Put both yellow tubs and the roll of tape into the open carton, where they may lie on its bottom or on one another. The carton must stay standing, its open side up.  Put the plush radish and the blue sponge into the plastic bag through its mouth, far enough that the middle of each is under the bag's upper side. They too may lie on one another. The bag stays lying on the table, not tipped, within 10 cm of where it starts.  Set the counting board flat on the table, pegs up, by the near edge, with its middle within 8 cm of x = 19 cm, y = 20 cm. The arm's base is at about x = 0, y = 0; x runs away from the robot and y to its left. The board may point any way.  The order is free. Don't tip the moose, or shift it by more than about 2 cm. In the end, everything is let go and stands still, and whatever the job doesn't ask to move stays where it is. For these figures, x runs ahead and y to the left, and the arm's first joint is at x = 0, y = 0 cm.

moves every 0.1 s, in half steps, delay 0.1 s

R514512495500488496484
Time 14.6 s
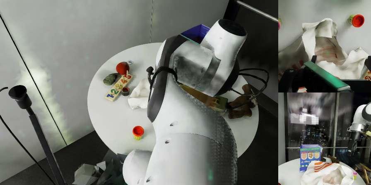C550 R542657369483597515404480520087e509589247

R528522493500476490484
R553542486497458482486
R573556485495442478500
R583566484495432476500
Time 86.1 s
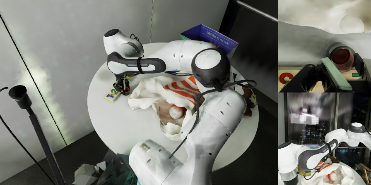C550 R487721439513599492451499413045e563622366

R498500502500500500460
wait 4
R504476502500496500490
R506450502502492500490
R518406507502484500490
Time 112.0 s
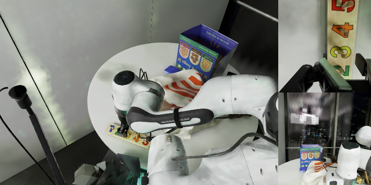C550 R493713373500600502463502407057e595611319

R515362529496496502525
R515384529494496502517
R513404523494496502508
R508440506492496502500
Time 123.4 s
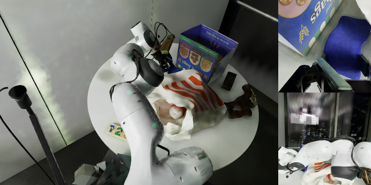C550 R555723483562577483465507406059e502643377

hold
hold
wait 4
R486498507500492500490
R475498515500484500490
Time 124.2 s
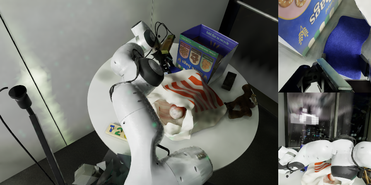C550 R555722482561577482465507407058e501642376

R457496528500472500490
R446494538500462500490
R440490543498456498490
R438484543498452496490
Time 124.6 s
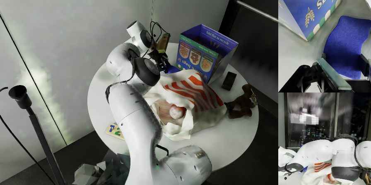C550 R546722487562578492478507403058e497640374

R451448524498460496490
R462412504498466496490
R477376489498474498490
R483354481496476500490
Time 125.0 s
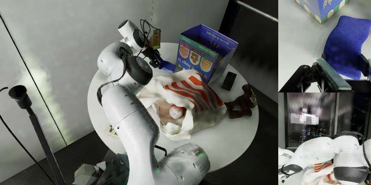C550 R539715490563578502494507400058e491634371

R491346470492478502490
R494344464488476507490
R491366432482472511490
R486384401479468513490
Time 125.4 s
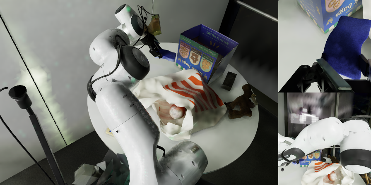C550 R536693488561579506504505400058e487618363

R476420365477464515490
R467448345477460519490
R461478334479458521490
R460496328479458521490
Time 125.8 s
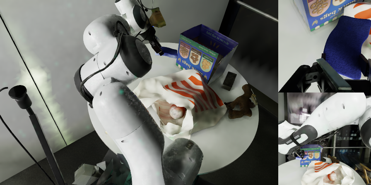C550 R533679471555584506518495402058e487599348

R460506328481456523490
R458510332485456525490
R459502348489458527490
R463510388491466526490
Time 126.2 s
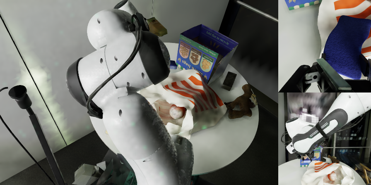C550 R529678446550586505535485408058e496581329

R458524404491474530490
R463516428495478530490
R466504411495476530490
R459490394498474536490
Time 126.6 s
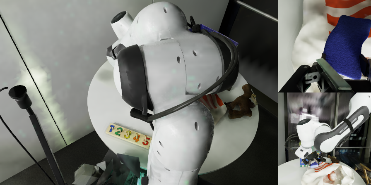C550 R524684426545589504551478417058e528572318

R461476380500472538490
R464470373502470536490
R472472367503468532490
R478478363503468528490
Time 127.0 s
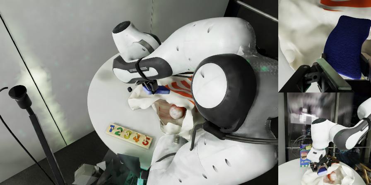C550 R516685404530595505567482428058e558577308

R492494364503468524490
R506508368505468522490
R530522407507476516490
R546530444509486512490
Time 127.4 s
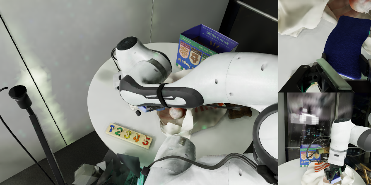C550 R513688384521598506578487438058e575585294

R543516482508494508490
R532502507506498504490
R523492523506500502490
R521490531506500502490
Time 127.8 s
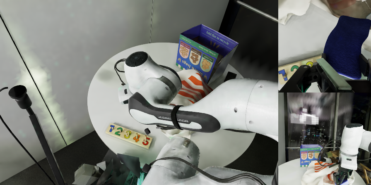C550 R515693376517598508581491442058e582593284

R523488531
R523488531
R519488529
R515490523
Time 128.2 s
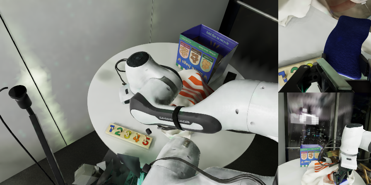C550 R517692377517598509581491442058e583594284

R507494516
R502498508
hold
hold
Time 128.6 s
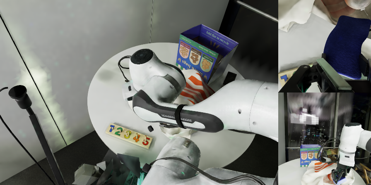C550 R518691380516598510581493442058e583594283

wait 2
R517522513
R533542527
R533542525
R541548530
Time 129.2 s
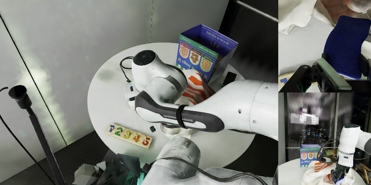C550 R521695382515598511581494442058e583594284

R548548536
R560546541502506492490
R568542543503508486490
R570540541509510478490
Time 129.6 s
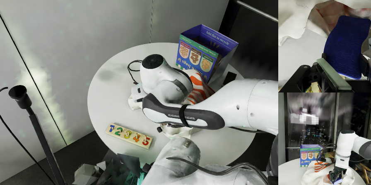C550 R527701387515598511581494441057e581591287

R570540539515512471490e444448547
R564542533519512469490e438446553
R551540528519512471490
R537536522517510473490
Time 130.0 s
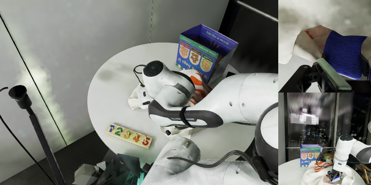C550 R538706392527595518578489438057e575586291

R521526513513508481490
R514524509511508483490
R512522507511506485490
R512520507511506487490
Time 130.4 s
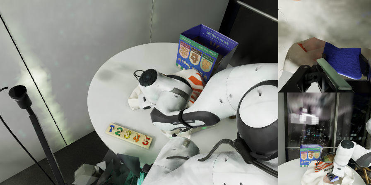C550 R543710395538589524576485436057e569581297

R510520506510506490490
R508518506510506490490
R506518506510506490490
R506516508510506490490
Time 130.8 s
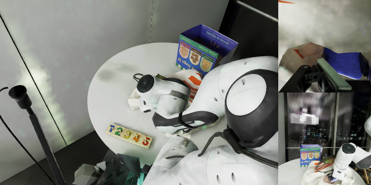C550 R545712396542587527574484435057e565579300

R504514506508506492490
R500508506508506496490
R498504506506506498490
R498502506506504500490
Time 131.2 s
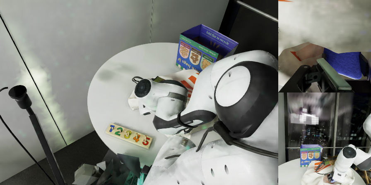C550 R546714396546584528573482434057e562577303

R496500506504504500490
R496500506504504500490
R496500506
R496500506
